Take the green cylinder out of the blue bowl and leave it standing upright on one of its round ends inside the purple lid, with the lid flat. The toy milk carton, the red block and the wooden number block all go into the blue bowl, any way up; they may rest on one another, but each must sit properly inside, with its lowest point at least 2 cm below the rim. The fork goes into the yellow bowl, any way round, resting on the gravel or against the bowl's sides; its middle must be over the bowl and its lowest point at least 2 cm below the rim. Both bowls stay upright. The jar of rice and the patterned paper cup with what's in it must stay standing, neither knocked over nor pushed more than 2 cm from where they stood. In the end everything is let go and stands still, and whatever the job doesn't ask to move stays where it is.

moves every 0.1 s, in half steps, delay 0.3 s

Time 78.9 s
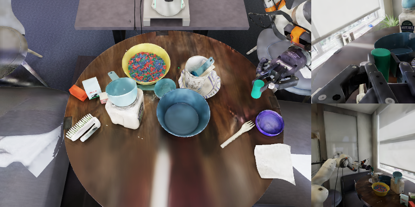C563 R580663348422507438441521578029e562621478

R551544461520476517490
R555548457514482511490
R544542462510488507490
R538550462507492504490
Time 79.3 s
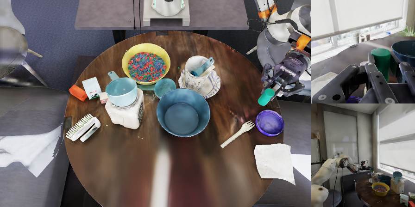C563 R587667342432501427427504568029e563622478

R531554463506494500490
R529552463506494500490
R524550465506496500490
R521544468506496500490
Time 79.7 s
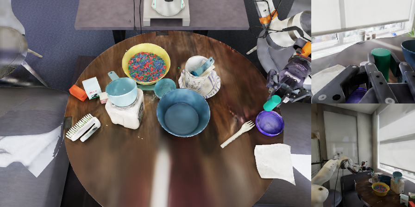C563 R592671339434501425425501566029e565628475

R517540469506496497490
R516536473506496497490
R512536475506496497490
R510536476507496499490
